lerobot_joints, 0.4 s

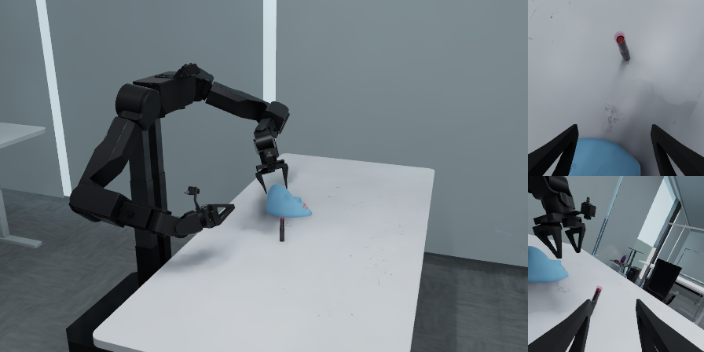R joints 8 41 -6 -90 -8 40 -40, 373 -307 164, 66 72 20, 63 -68 37, 44. L joints 66 -18 -88 98 54 17 -63, 446 -57 146, 38 -35 -86, -88 -42 -22, 70. Camera 977 -1675 814, -31 88 -34, 94 34 0
{"right_j1.pos": 8.3, "right_j2.pos": 41.1, "right_j3.pos": -5.5, "right_j4.pos": -90.3, "right_j5.pos": -7.6, "right_j6.pos": 40.4, "right_j7.pos": -39.7, "right_grip.pos": 44, "left_j1.pos": 65.8, "left_j2.pos": -18.0, "left_j3.pos": -88.4, "left_j4.pos": 98.4, "left_j5.pos": 54.0, "left_j6.pos": 16.6, "left_j7.pos": -62.9, "left_grip.pos": 70}

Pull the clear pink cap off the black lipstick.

{"right_j1.pos": 8.0, "right_j2.pos": 41.4, "right_j3.pos": -5.3, "right_j4.pos": -90.0, "right_j5.pos": -7.4, "right_j6.pos": 40.4, "right_j7.pos": -39.6, "right_grip.pos": 44, "left_j1.pos": 57.3, "left_j2.pos": -11.7, "left_j3.pos": -81.3, "left_j4.pos": 85.0, "left_j5.pos": 58.0, "left_j6.pos": 13.1, "left_j7.pos": -48.9, "left_grip.pos": 50}
